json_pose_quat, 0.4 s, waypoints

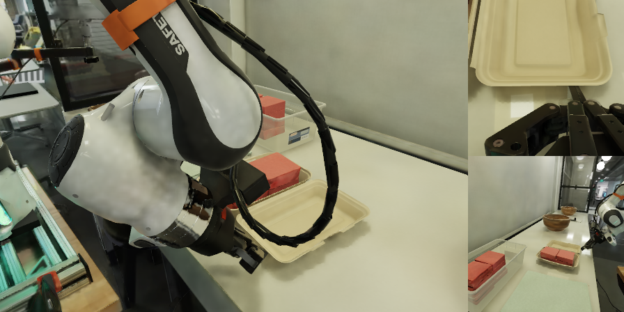R 303 -410 30, 64 -10 -76, -17 -99 -1, 0. Camera 25 -689 409, 58 68 -45, 75 -66 -5
{"arm": {"position": [0.303, -0.410, 0.030], "rotation": [0.026, 0.934, -0.080, 0.347], "gripper": 0.000}}

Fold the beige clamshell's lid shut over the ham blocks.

{"arm": {"position": [0.323, -0.415, 0.026], "rotation": [0.027, 0.936, -0.078, 0.341]}}
